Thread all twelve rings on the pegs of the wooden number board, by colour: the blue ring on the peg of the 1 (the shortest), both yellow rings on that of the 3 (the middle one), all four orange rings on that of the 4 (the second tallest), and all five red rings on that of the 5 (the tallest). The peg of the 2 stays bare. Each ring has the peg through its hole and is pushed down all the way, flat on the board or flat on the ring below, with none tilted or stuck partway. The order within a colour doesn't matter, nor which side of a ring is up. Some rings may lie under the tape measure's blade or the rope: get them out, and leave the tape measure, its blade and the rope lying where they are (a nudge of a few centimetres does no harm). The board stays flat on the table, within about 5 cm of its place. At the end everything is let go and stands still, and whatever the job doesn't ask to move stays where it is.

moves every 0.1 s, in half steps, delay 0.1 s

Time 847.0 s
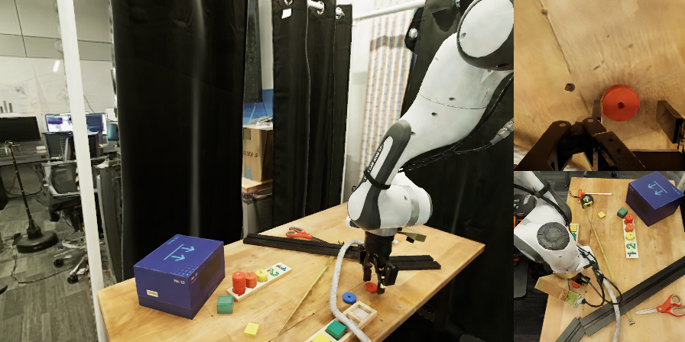C515 R580633424500600499527499404052e595480352

R497516514
R497516514
R497512512500500500476
R498508508500500500476
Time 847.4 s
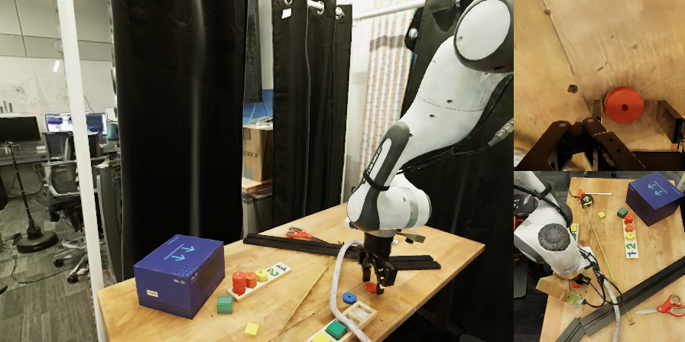C515 R579635425500600500527500404051e594481353

R498504504500500500479
R500502500500500500489
R500502498500500500492
R500502498500500500492
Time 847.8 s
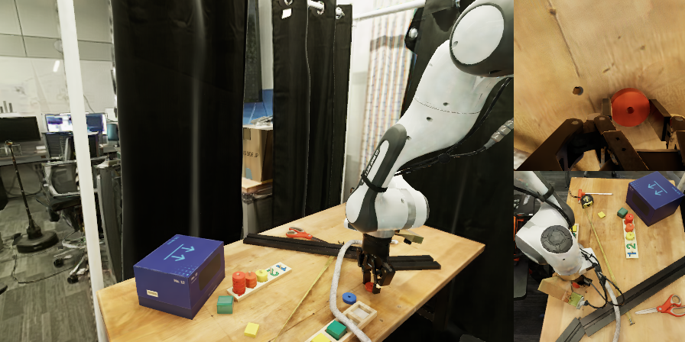C515 R579636426500600500527500404037e594482354

R500502498500500500492
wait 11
R502488496
R502476496
R500442494
R498410492
R468394492
R440390489
R395410487
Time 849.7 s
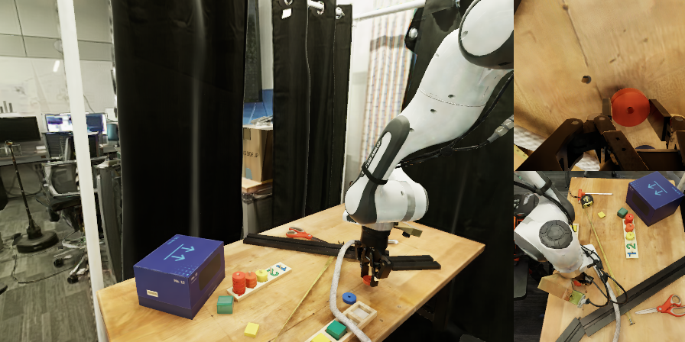C515 R575627427498600501527501404037e594479350

R360432489
R340450494498502494490
R334462500496502494490
R335470508496502492490
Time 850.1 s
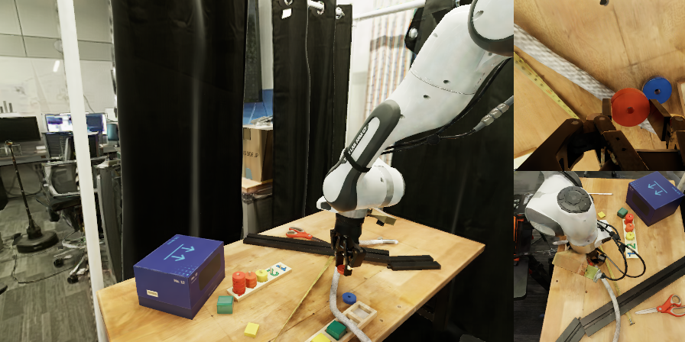C515 R555620426497600501528502404037e591478346

R337476516496504492490
R339480522498504492490
R339480524498504492490
R341482524499504490490
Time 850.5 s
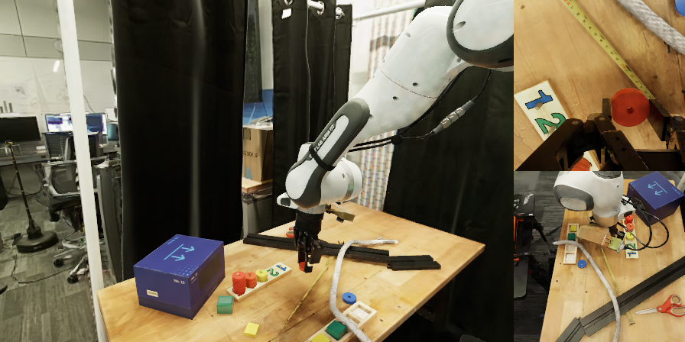C515 R524617426495600500528501404037e581482348

R340480526499504490490
R365490525501504490490
R389498526501502490490
R429508524501502488490
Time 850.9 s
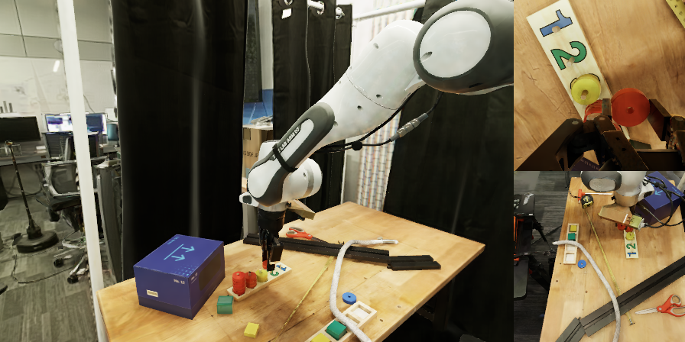C515 R503616426495600499528500404037e572489351

R459514524503504488490
R485510521502504490490
R499502516502504490490
R505494512502504490490
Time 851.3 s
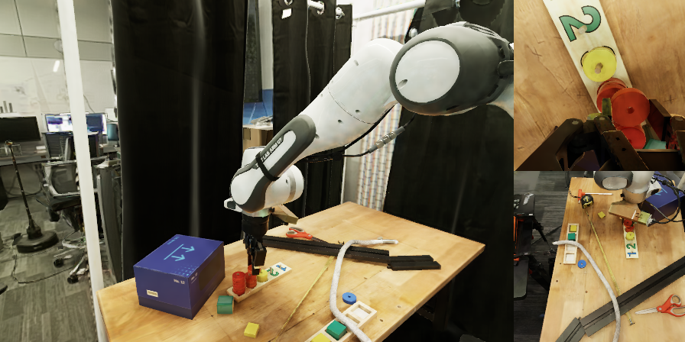C515 R495621428496600499528500404037e567495354

R505490510502504490490
R506488508502502490490
R504490506502502490490
R502490504502502490490
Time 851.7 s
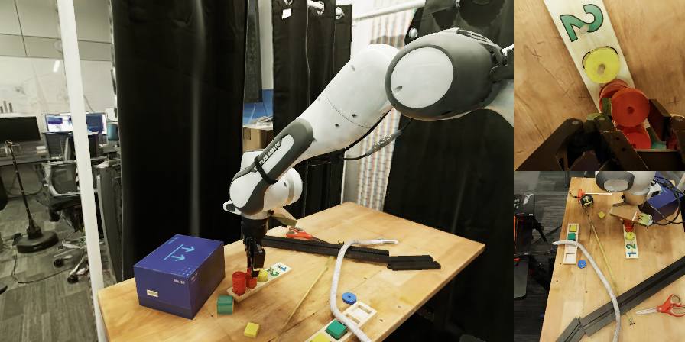C515 R494622428496600498528499404037e566496354

R500492500502502490490
R502488502504502490490
R504488502504502490490
R506488502502502490490
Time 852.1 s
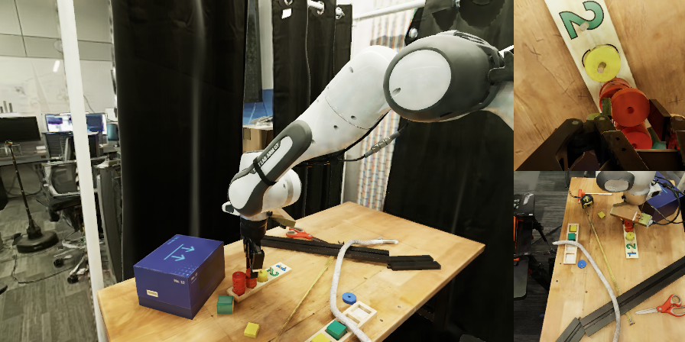C515 R494623428496600498528499404037e566497355

R506488502502504492490
R508488504502504492490
R508488504502502492490
R508488502502502492490
R506488502502502494490
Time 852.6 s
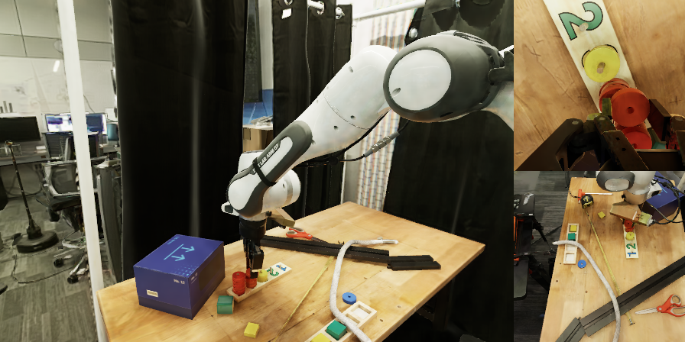C515 R494623428498600499527500404037e565497354

R504490502
R504494502
R506496502
R504496500
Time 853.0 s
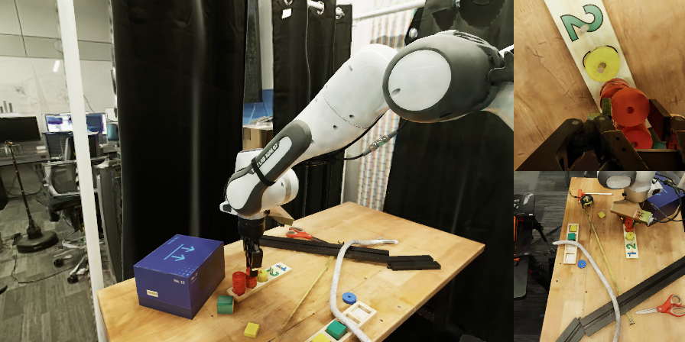C515 R494622429500600500526500404037e565497354

R504498500
hold
R500498498
R500498496
R500498496
R500498498
R502498498
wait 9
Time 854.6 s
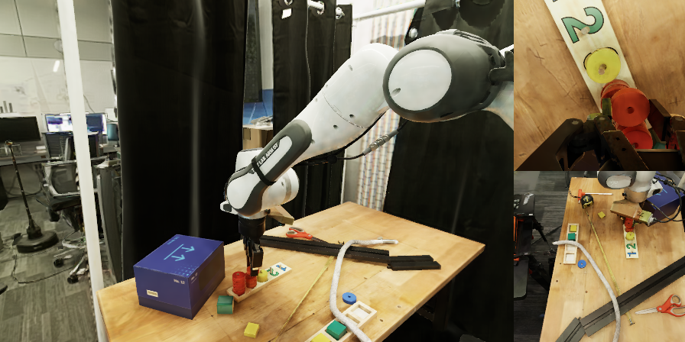C515 R494622429500600500526500404036e565497354

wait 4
R496500500
R494502498
R494502502
R494502504
R492504504
R490504503
R490504505
R492506508
R488506507
R486506505
R488508507
R488508509
R486508509
R484510507
R486510509
R487512511
R485512511
R484512509
R483512511
R485514513
R483514513
R481514511
R481514513
R481516513
R481516513
R481516513
R481516513
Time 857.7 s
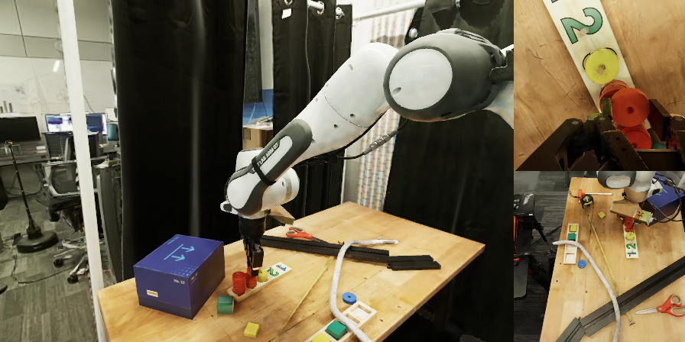C515 R494622429500600500526500404036e565497354

R483514511
R488512507
R492506504
R496504500
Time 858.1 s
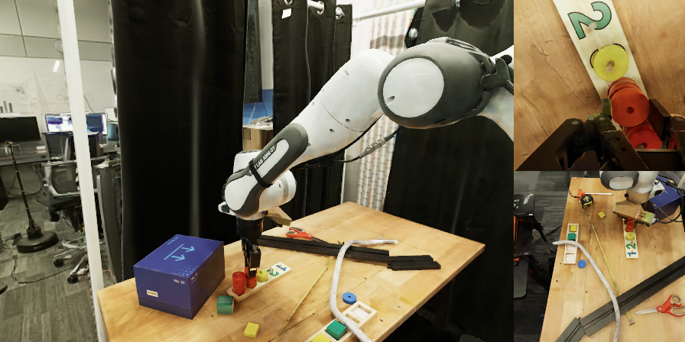C515 R492623431500600500526500404037e564499355

R500504498
R500504496
R500504496
R500504496
R500504496
R500504496
R500504496
R500504496
R500506496
R500506496
R500508496
R500508496
R500508496
R500508496
R500508496
R500508496
R500508496
R500508496
R500508496
R500508496
R500508496
R500508496
R500500498
R500492500
R500486500
R500478500
R500474500
R500468500
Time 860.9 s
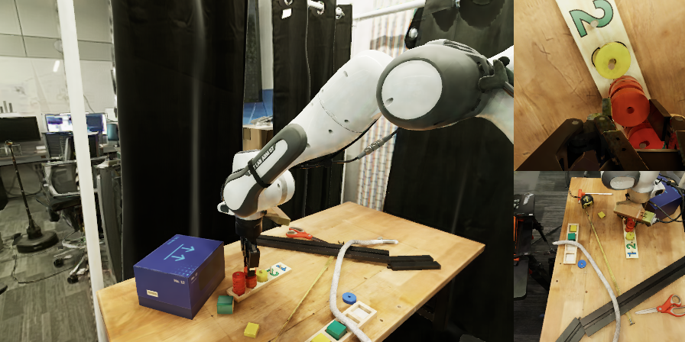C515 R492623430500600500527500404037e564499355

R502468502
R504468504
R508472498
R512474495
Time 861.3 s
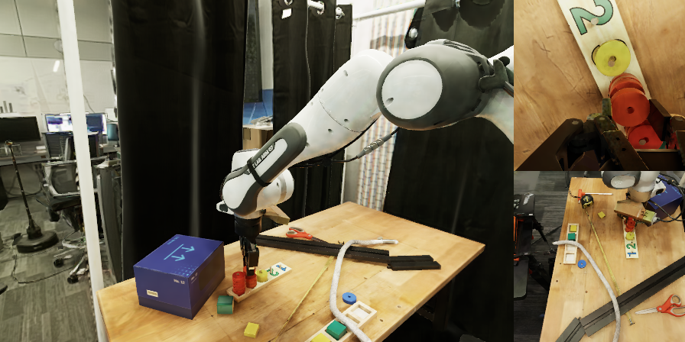C515 R492622430500600500527500404037e564499355

R514476491
R519480487
R519482487
R517484489
R514484493
R514486493
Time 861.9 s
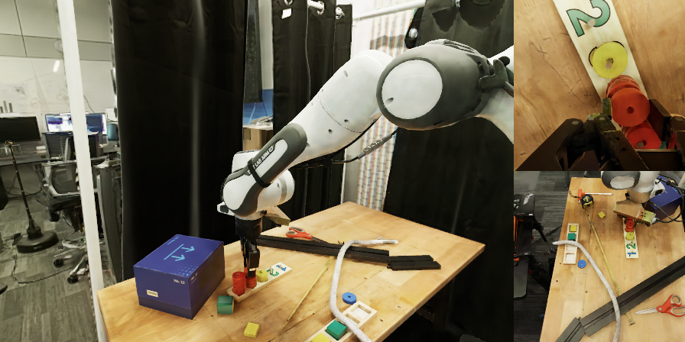C515 R492623430500600499527499404037e564499355

R514486493
R514486493
R514486493
R514486493
R512486493
R510486497
R506486500
R504486502
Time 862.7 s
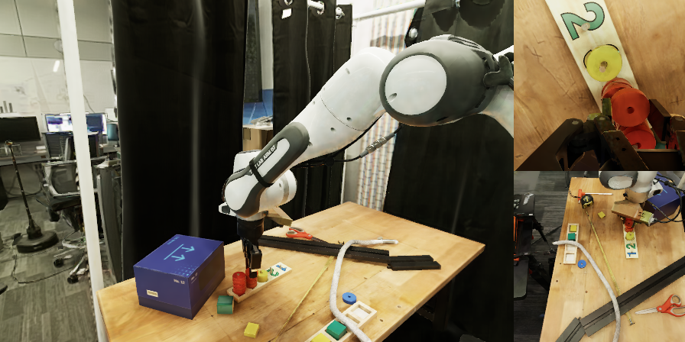C515 R494623428501600499527499404036e564498354

R502488504
R502492504
R500496504
hold
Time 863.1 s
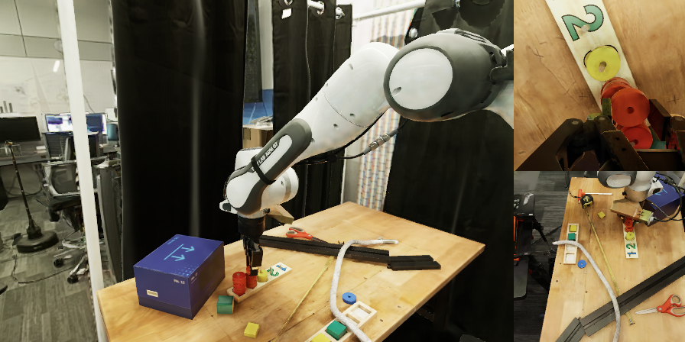C515 R494621428500600500526500404036e565497354

R498502502
R498504502
R498504502
R498504502
R498504502
R498504502
R498504502
R498504502
R498504502
R498504502
R498504502
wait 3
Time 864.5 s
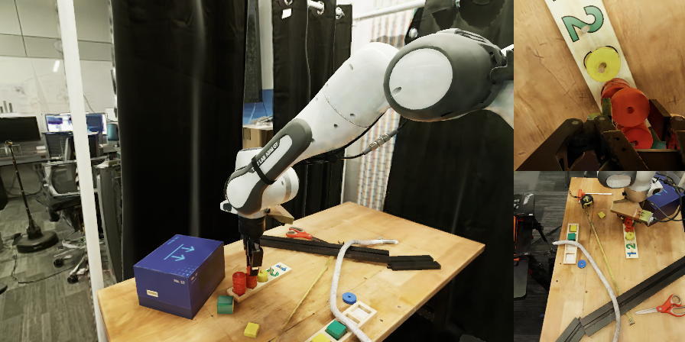C515 R494621429500600500526500404036e565497354

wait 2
R496500500
R496504498
R496504500
R496506502
R494506502
R492506502
R494504502
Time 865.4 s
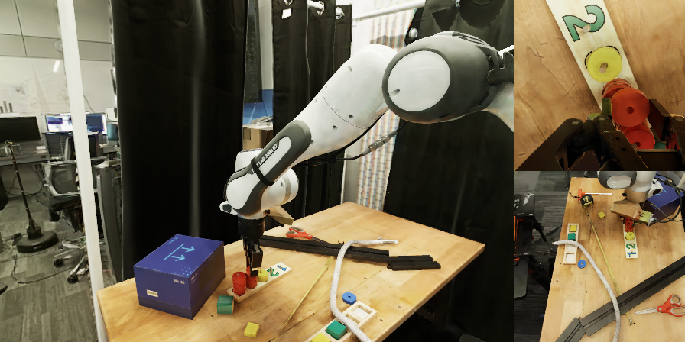C515 R494622429500600500526500404036e565497354

R496504504
R496504502
R494502500
R496502500
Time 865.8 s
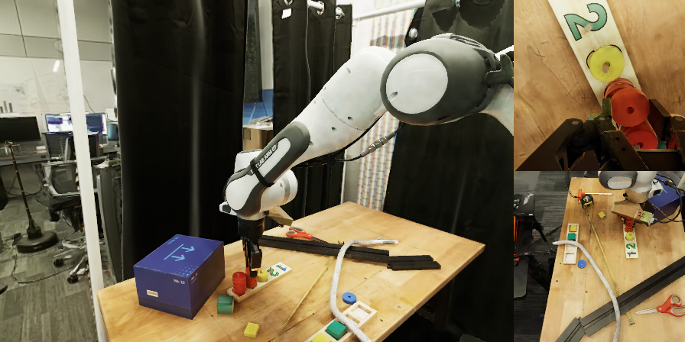C515 R494623429500600500526500404036e565498354

R498502502
R496504500
R494504500
R496504502
R498504502
R496504500
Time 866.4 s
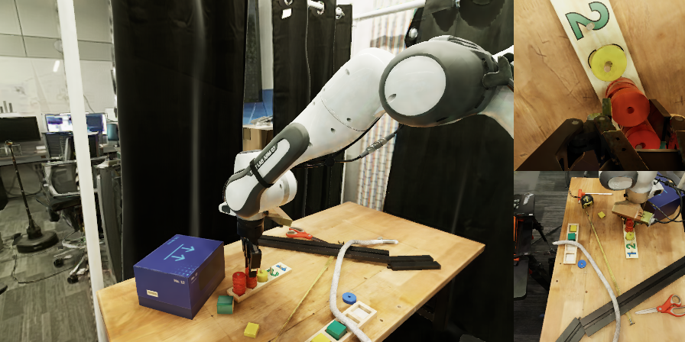C515 R493623430500600500526500404036e564498355

R494504498
R496504500
R498506502
R498506502
R496506500
R498506500
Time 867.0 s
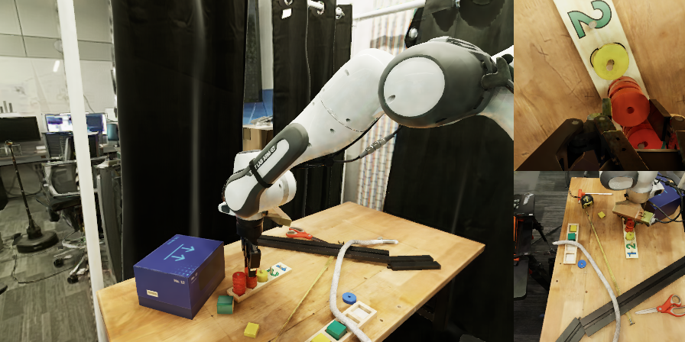C515 R493623430500600500526500404036e564499355

R498506500
R498506498
R498506498
R498504498
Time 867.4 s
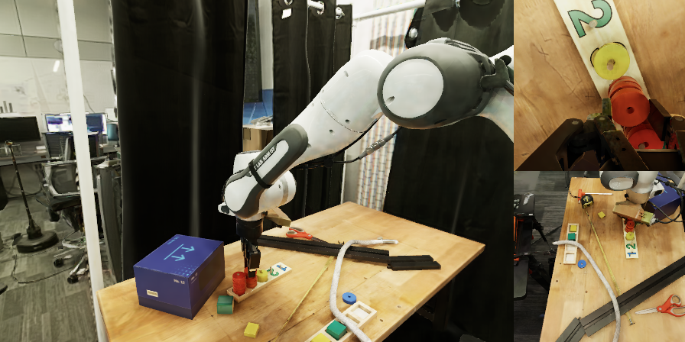C515 R492624430500600500526500404036e564499355

hold
hold
R500496498
hold
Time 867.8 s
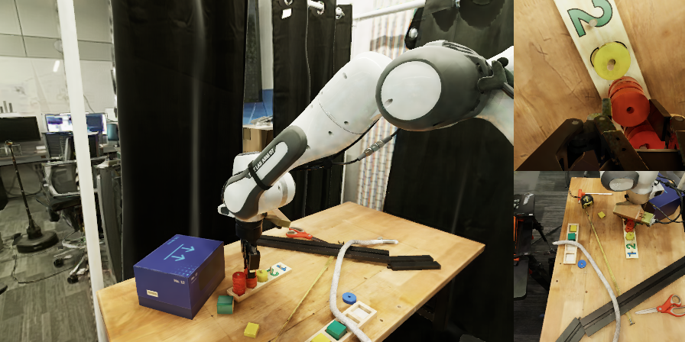C515 R492624430500600500526500404036e564500355

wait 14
R500500500
R500504502
R498508502
R498510502
R498510502
R498510502
R498510502500500500516
R498510502500500500516
R498508502500500500516
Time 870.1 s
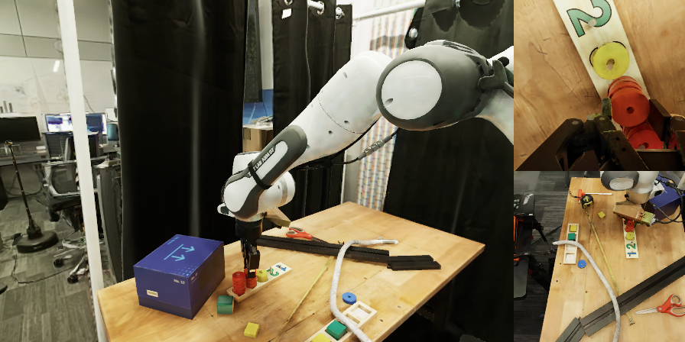C515 R492624430500600500526500404045e564500355

R498506502500500500507
R498490502
R498474502
R512452499500500500494
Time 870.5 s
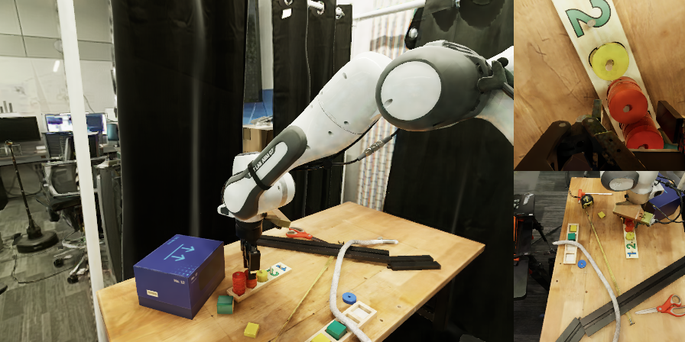C515 R492624430500600500526500404052e564499355

R528432493500502500495
R577442482500514500500
R624460468500526500500
R669486452498546500500
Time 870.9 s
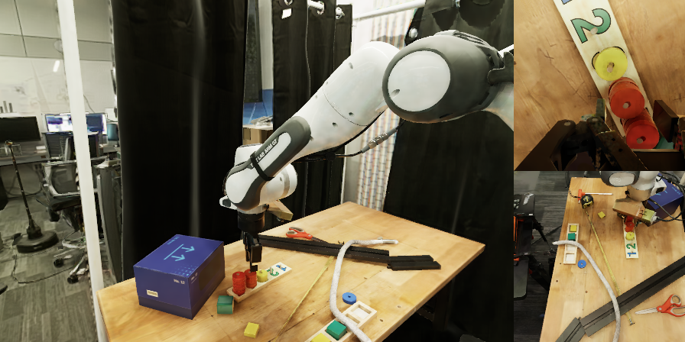C515 R498618430501600500521500402047e567494353

R689502445500562504500
R697508440502578504500
R700510434504586504500
R694508432504590504500
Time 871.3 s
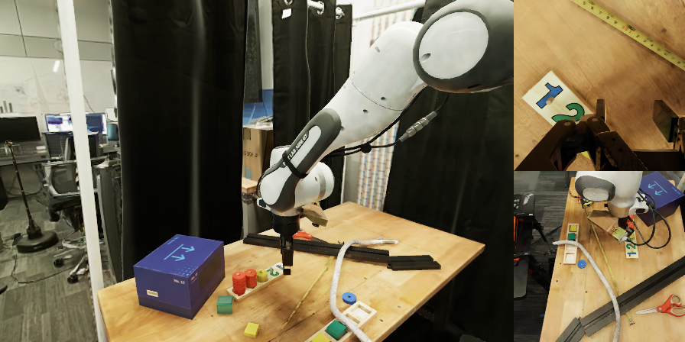C515 R522621427503600498491499400047e575486349

R688506431504592506500
R661510438506584506500
R635516447506578506500
R588520458506558506500
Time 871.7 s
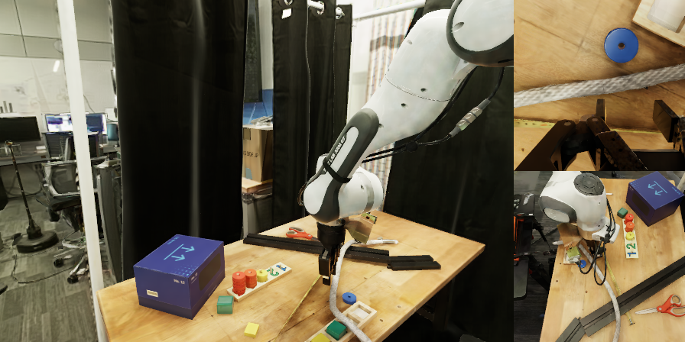C515 R553625419503600498443500418047e583479344

R554522471506542506500
R523516481504524504500
R508512490504514504500
R502504498504506504500
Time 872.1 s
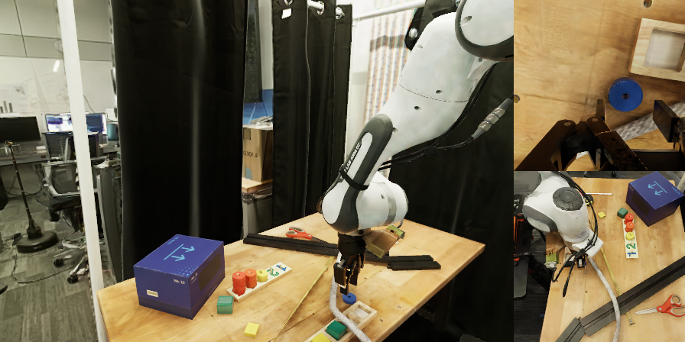C515 R559629415502600498431499428047e585478343

R500502502506504504500
R500502502506502502500
hold
hold
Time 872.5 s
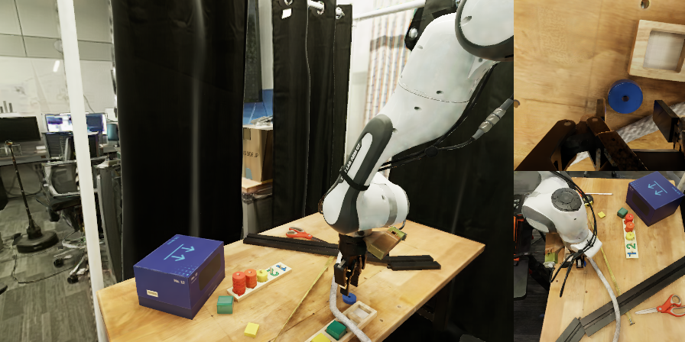C515 R559629415501600498429499430047e585478343

hold
hold
hold
hold
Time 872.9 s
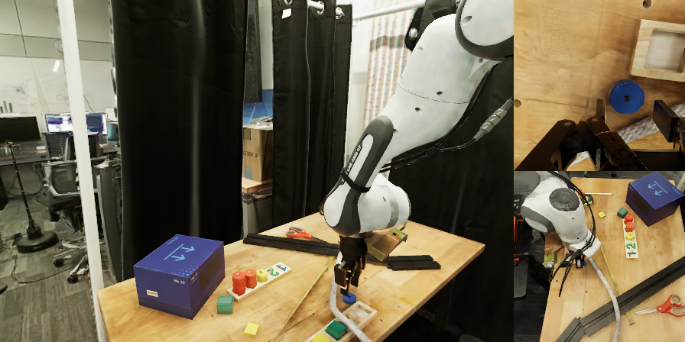C515 R560629415501600500429500430047e585478343

hold
hold
hold
hold
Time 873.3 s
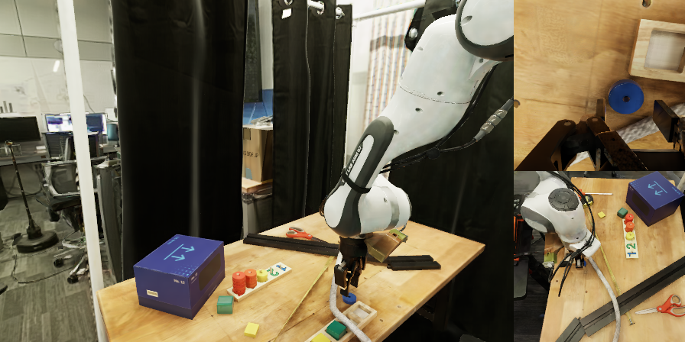C515 R560629415500600500429500430047e585478344

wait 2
R498508500
R498518500
R498528500
R500538500
R502540502
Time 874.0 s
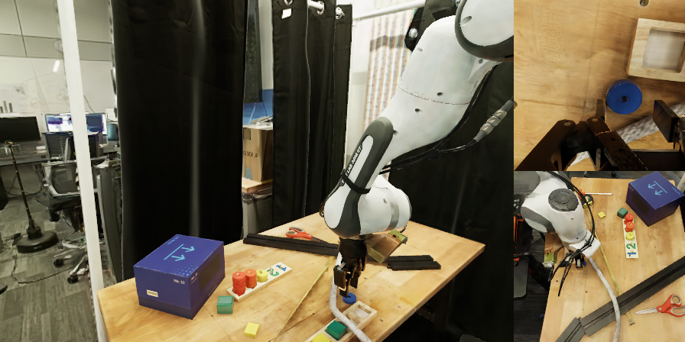C515 R559630415500600500428500430047e585478344

R504536502
R504528504
R502518506
R502514508
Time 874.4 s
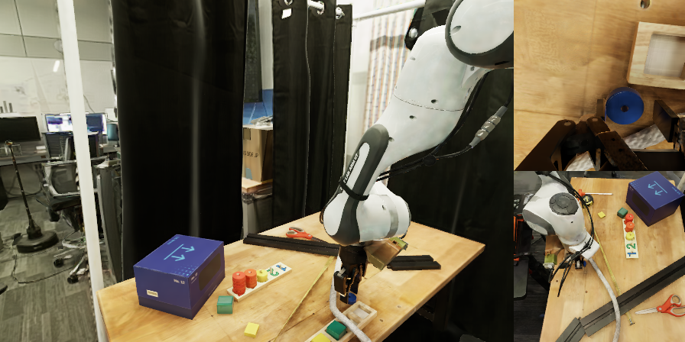C515 R559634414500600500428500431047e584480346

R500512508
R500510508
R500510508
R500508508500498500482
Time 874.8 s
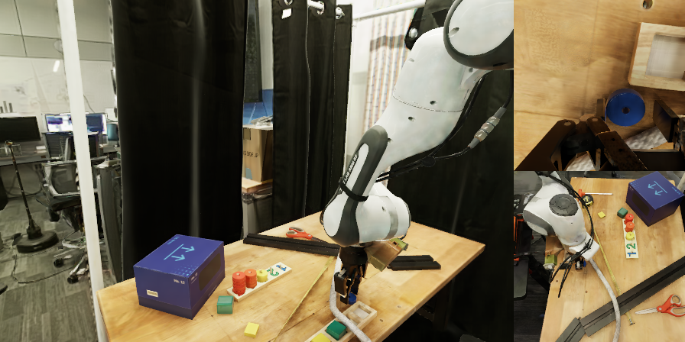C515 R559634414500600500428500430047e583480347

R500506506500498500482
R500504504500498500485
R500504502500500500493
R500504500498500500493
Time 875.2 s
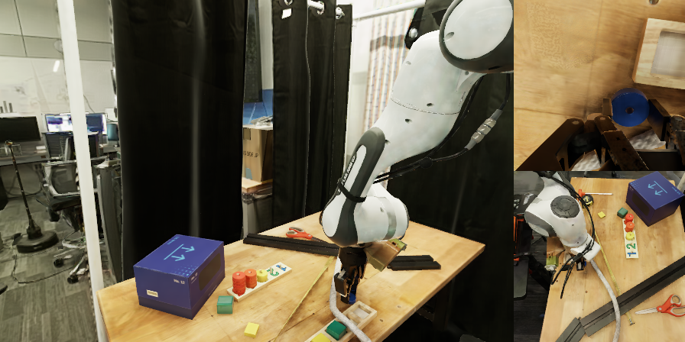C515 R559635415500600500429500429036e583481347

R500504498498500500493
R500504498
R500504498
R500504496
